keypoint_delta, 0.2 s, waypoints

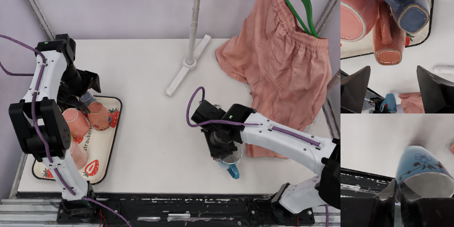R 126 839 322, -5 98 20, 97 0 26, 8. L -294 806 518, 0 100 4, 34 -3 94, 79. Camera 948, -2 87 50, 100 3 0

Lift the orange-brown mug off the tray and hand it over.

R503498501504500502489500497 L500501496501505489501496489
